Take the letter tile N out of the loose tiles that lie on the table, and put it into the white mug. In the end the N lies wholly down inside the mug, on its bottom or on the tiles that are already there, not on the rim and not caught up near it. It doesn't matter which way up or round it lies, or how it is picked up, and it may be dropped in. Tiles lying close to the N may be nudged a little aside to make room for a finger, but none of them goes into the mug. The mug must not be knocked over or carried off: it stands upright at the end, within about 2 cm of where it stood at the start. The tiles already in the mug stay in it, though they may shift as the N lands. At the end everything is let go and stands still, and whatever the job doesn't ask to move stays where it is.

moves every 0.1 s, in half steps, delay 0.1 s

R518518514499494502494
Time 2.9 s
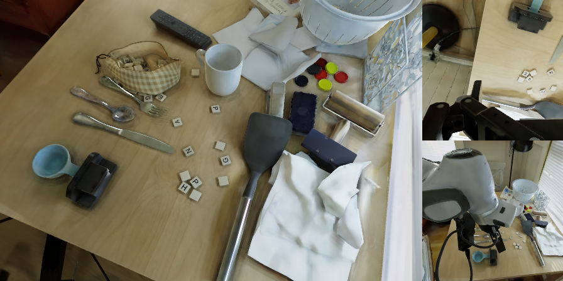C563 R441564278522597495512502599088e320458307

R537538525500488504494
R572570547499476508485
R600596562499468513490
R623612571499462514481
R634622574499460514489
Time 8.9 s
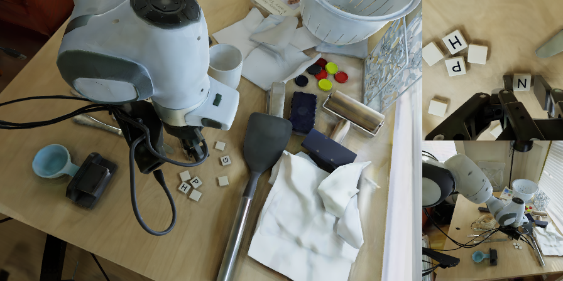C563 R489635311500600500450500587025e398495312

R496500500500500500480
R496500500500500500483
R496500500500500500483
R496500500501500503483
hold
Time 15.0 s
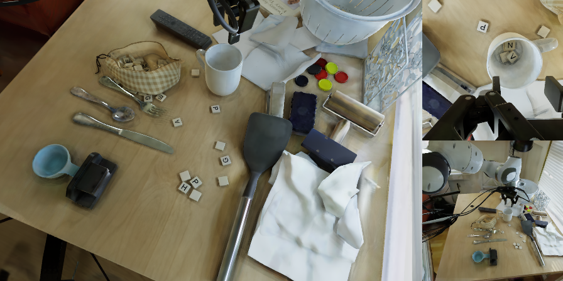C563 R508594355500600500450500587057e396494327

R500488500500500500526
R500494500500500500516
R500496500500500500506
R502494501
R502494501
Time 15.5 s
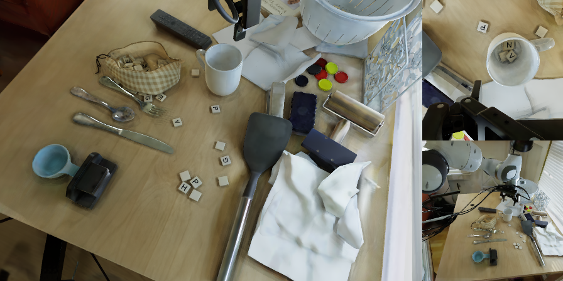C563 R508592355500600500450500587088e396493327

R502494501
R502494501
R502496501
R502496501
hold
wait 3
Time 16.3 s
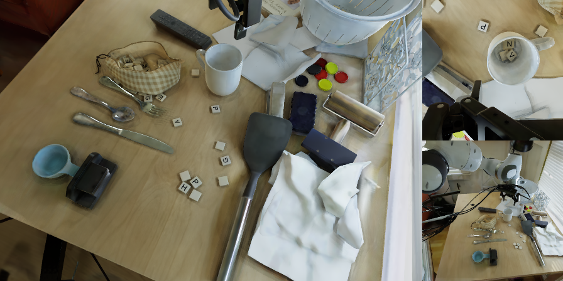C563 R508591355500600500450500587088e396493327

hold
hold
hold
hold
hold
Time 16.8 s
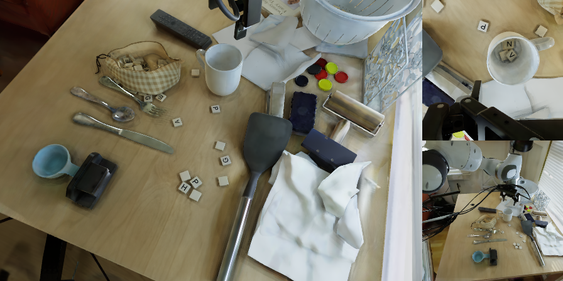C563 R508591355500600500450500587088e396493327

hold
hold
hold
hold
hold
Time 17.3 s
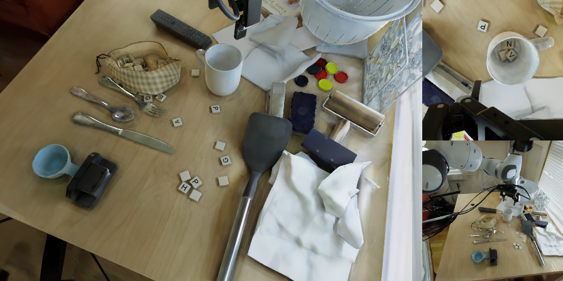C563 R508591355500600500450500587088e396493327

done
